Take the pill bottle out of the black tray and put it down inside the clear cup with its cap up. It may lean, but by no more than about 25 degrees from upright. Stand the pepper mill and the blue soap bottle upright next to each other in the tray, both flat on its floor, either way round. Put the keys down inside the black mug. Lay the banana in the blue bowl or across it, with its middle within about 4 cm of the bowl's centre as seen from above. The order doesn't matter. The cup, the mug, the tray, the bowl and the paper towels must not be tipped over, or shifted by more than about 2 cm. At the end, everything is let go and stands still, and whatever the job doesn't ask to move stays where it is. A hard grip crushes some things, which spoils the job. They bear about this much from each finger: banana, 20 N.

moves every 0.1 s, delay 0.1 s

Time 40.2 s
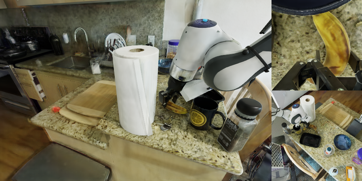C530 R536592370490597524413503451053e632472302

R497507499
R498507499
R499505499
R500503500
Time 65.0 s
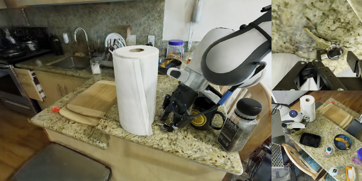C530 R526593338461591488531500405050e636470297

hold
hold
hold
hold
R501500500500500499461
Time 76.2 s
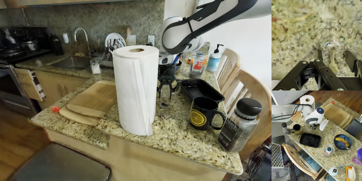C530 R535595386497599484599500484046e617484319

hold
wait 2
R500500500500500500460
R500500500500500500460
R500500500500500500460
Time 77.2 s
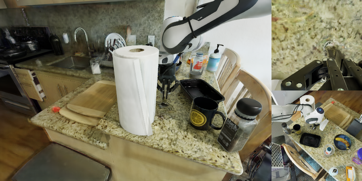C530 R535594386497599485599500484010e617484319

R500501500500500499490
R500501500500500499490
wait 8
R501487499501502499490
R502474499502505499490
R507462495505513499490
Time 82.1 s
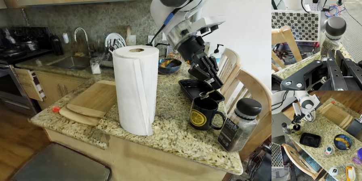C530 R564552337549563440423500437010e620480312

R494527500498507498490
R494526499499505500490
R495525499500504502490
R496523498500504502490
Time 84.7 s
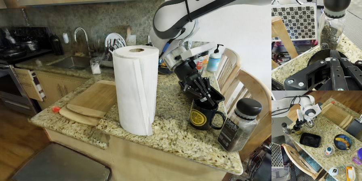C530 R563569337548559435419503442002e615484315

R502452496510500508516
R502440493517500513507
R506438485522500516500
R512444479525500518500
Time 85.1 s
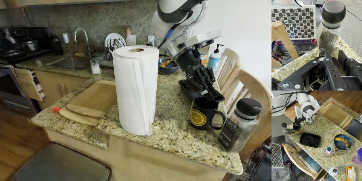C530 R562558337544566439419501442019e622479311

R518458473526501518500
R522470470526501518500
R526485469525501518500
R527496470523500516500
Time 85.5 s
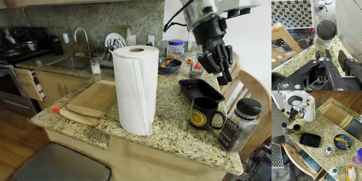C530 R564543330531584457419501442019e642470298

R525503475519500514500
R522509481515501511500
R518512487512501509500
R515513492510501507500
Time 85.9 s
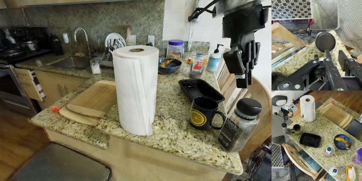C530 R570541321520594471419500442019e661467287

R512512494509500505500
R509509495508500505500
R507507496508500504500
R506506497508500505500
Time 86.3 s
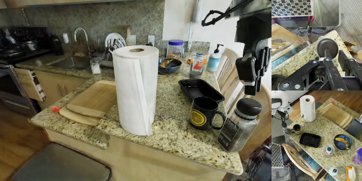C530 R573544318517596476419500442019e669468283

R506505497508501505500
R505504499506501504500
R504503501505501503500
R502502503504500502500
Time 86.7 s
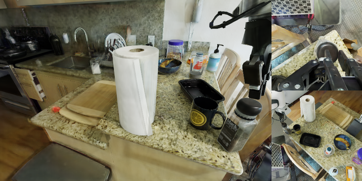C530 R574545316514597480419499442019e674469280

R500501504504500502500
R499501505504500502500
R499501505504500502500
R500501503503500501500
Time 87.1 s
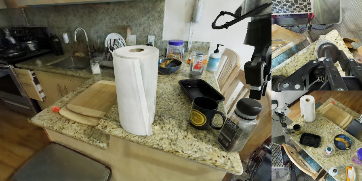C530 R575546317513597481419500442019e675470280

hold
hold
hold
hold
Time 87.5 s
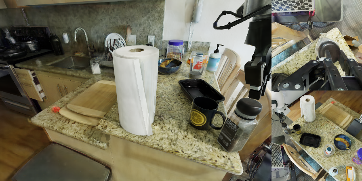C530 R575546317512598483419500442019e676470280

hold
hold
R500500500500500500540
R500500500500500500540
R500501501501500501540
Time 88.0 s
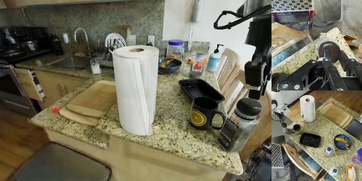C530 R575546317512598483419500442027e676470279

R500503501502500502540
R501505501505500503534
R502507500507500505525
R503508500509500506517
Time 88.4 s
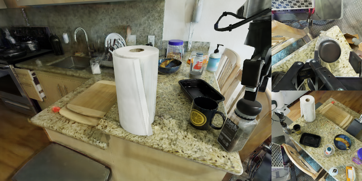C530 R574547318510598486419500442062e677471279

R504510500511500508508
R505516500510500508500
R506520500509500507500
R506520500507500505500
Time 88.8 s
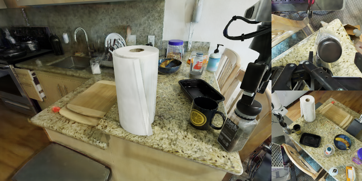C530 R574550318504600495419500442074e682473276

R505518500504501503500
R504515501
R502512502
R502511502
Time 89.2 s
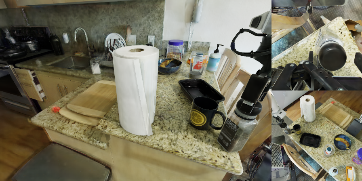C530 R575556317501600500419500442074e686474273

R501510502
R501510502
R501509502
R500506502
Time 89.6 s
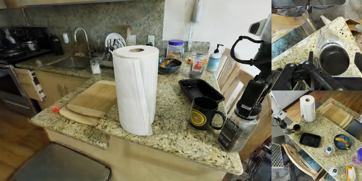C530 R575559317500600500419500442074e686474273

R500504502
R500501502
hold
hold
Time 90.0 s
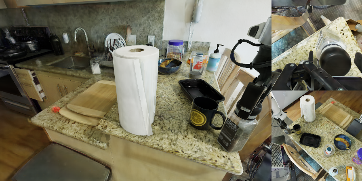C530 R575560318500600500419500442074e686474273

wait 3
R500500501500500500462
R499500501500500500462
R499500500500500500465
R499500500500499500474
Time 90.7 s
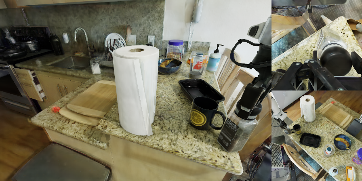C530 R575560318500600500418500442057e686474273

R500500500500499500483
R500500500500500500483
R500500500500500500483
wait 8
R499486497
R498471494
R497449490
R496429486
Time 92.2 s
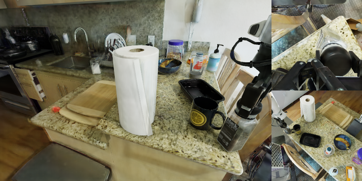C530 R575558318500600501419501442053e686475273

R497419498
R498417510
R500433526
R501449537498501499490
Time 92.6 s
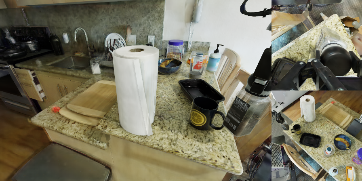C530 R574538317498600502418500442053e687475272

R502463545498500497490
R501476536498500497490
R501482537498499497490
R501484540498499497490
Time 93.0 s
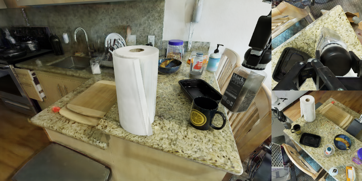C530 R574528328498600501417499444053e683473273

R503483545499499497490
R504484537499499497490
R504488538499499497490
R504492540499499497490
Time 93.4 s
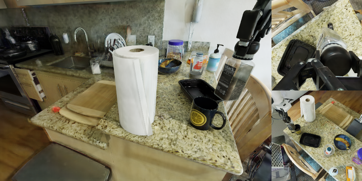C530 R575526340498600501417499444053e678471277

R504494546
R503494538
R502499540
R501504541
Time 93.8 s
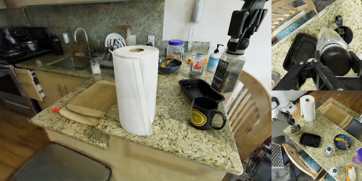C530 R576527351500600500417500444053e673470280

R502508546
R501506537
R501511536
R500516536
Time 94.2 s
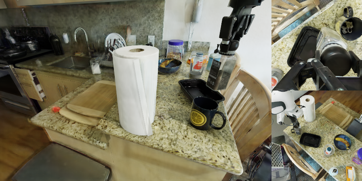C530 R578531362500600499417500444053e669468283

R501521539
R501517532
R502523529
R502528526
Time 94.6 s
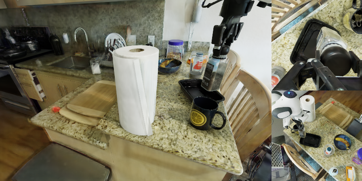C530 R578537371500600499417500444053e665468287

R503531525
R503524518
R503523513
R502521508
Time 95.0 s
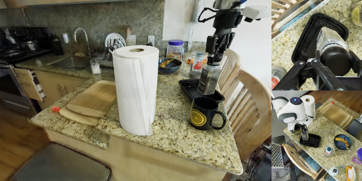C530 R579546377501600499417500444053e661467290

R501520505
R502519504
R502514503
R502511503
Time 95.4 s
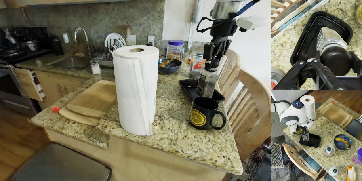C530 R579553379501600499417500444053e660467291

R502508502
R502507502
R502507502
R501508502
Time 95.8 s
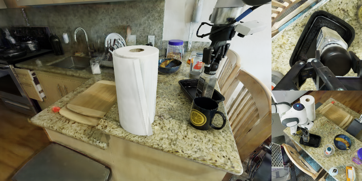C530 R579556379501600499417500444053e659467292

R501508502
R501505502
R502502502
R502500502
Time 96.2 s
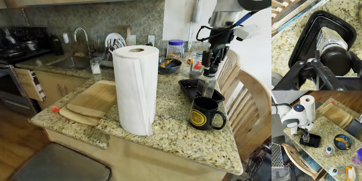C530 R579559379501600499417500444053e659467292

R502498502
R501498502
R501498502
R501498501
R501498500
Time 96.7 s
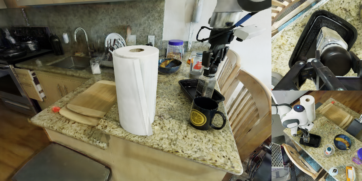C530 R579559379501600499417500444053e659467292

R500498499
R499498498
R499498498
R499498498
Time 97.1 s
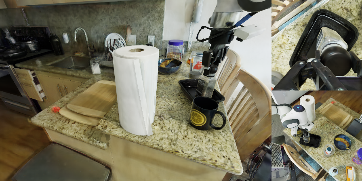C530 R579559380501600500418501443053e659467292

hold
hold
hold
hold
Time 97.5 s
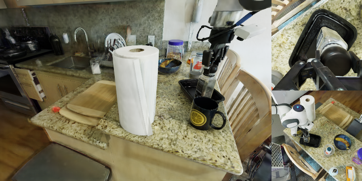C530 R579558379501600500418500443053e659467292

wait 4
R501500500500500500514
R501500500500500500513
R500500500500500500513
R500501500500500500506
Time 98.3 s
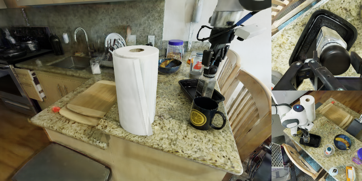C530 R579558379500600500418500443063e659467292

R501502500
R501503500
R500503500
R500502500
hold
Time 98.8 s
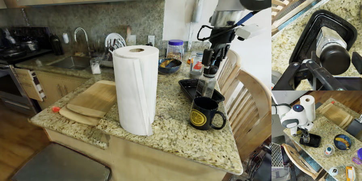C530 R579558379500600500418500443066e660467292

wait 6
R499485501
R499469501
R503447506
R507430511
R516428526500499501500
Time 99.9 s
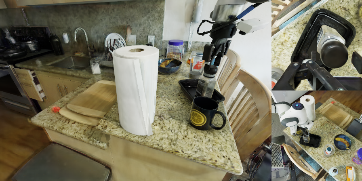C530 R579551380500600500418500443066e660467292

R525435540
R529454548500498500500
R529470549
R525482547499497499500
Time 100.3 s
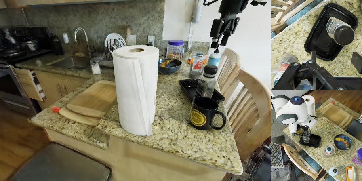C530 R586533390497600503417499444066e661467292

R515489535499497498500
R514493535499497499500
R515493536499496500500
R519493540499496500500
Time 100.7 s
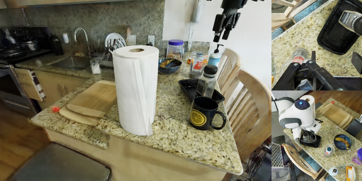C530 R593531402498600504418501442066e658468296

R516494534499497501500
R515496535499497502500
R513498536499497503500
R515499541500496503500
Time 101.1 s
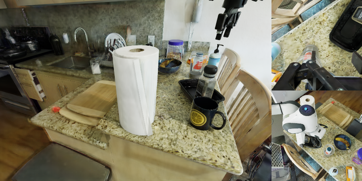C530 R600531412499600505419502441066e655468300

R511499535500497503500
R511502537501496504500
R511503539501496504500
R514505544501496505500
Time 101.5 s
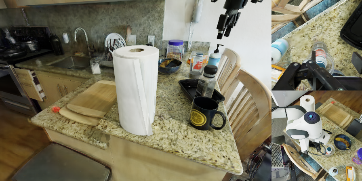C530 R606532421499600506421503439066e652469304

R511503537501496504500
R512504539501496504500
R512505541502496504500
R514506545502495505500
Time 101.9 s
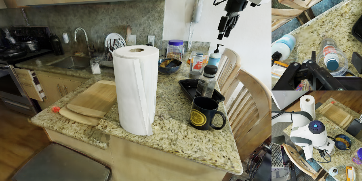C530 R613535431497600507422502437066e649470310

R511505539502496504500
R512505540502496504500
R512505543502496504500
R514505547503495505500
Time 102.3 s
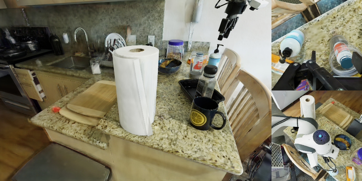C530 R618537440495599509424502436066e646473316

R511504540502496504500
R513505542503496504500
R512505543503495504500
R513505544503495505500
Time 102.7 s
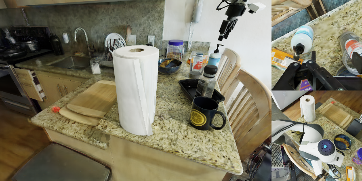C530 R624540450492599511425501434066e644476323

R512504541503495504500
R510504538503496504500
R506503533502496504500
R502501528502496504500
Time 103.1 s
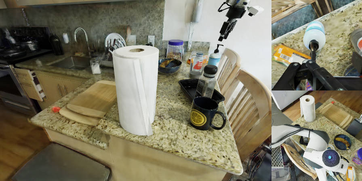C530 R630542459490599513427501432066e642480330

R501500524502496504500
R499499520501497504500
R498498517501497504500
R498498516501497504500
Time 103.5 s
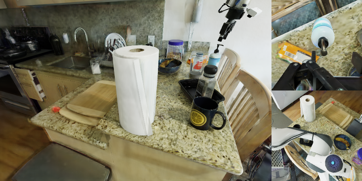C530 R632544465489598514428502431066e642483334

R498499515500497504500
R498499514500497504500
R497499512500497504500
R495498508500497504500
